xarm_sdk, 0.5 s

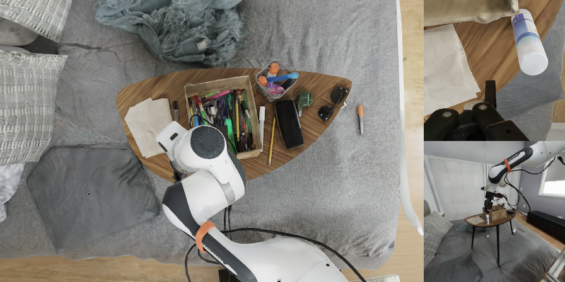R 545 384 127, 3 27 -96, -100 10 0, 57. Camera 393 305 1194, 19 -3 -98, -14 -99 0
arm.set_servo_cartesian([544.8, 384.3, 126.6, -180.0, 15.7, -95.4])
arm.set_gripper_position(552)

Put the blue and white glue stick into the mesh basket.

arm.set_servo_cartesian([539.4, 382.2, 88.8, -180.0, 15.6, -95.9])
arm.set_gripper_position(560)
